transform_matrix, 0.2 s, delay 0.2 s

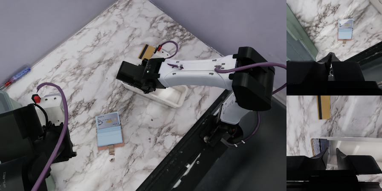R 357 -215 63, 40 -46 -79, -91 -32 -27, 28. L 322 130 232, 34 -24 -91, -59 -81 -1, 0. Camera 149 3 752, 21 -22 -95, -72 -69 0
right matrix: 0.130 -0.906 0.404 0.357 -0.827 -0.324 -0.460 -0.215 0.547 -0.274 -0.791 0.063; gripper: 0.028
left matrix: 0.734 -0.591 0.336 0.322 -0.541 -0.807 -0.237 0.130 0.411 -0.008 -0.912 0.232; gripper: 0.000

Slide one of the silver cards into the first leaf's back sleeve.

right matrix: 0.118 -0.899 0.422 0.362 -0.829 -0.323 -0.457 -0.213 0.547 -0.296 -0.783 0.060
left matrix: 0.734 -0.591 0.335 0.322 -0.542 -0.807 -0.237 0.130 0.410 -0.008 -0.912 0.232
